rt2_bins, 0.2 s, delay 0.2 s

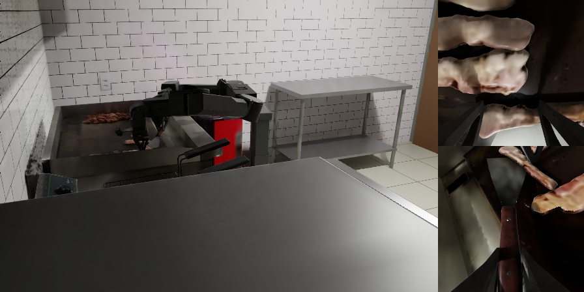R 538 120 413, 1 73 -69, 89 -33 -33, 24. L 626 299 386, -6 0 -100, 13 -99 0, 65. Base. Camera 518 1982 995, -14 -93 -34, -99 15 0

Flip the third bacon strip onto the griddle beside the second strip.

0 128 128 128 128 128 128 255 128 128 129 128 128 128 91 128 128 128
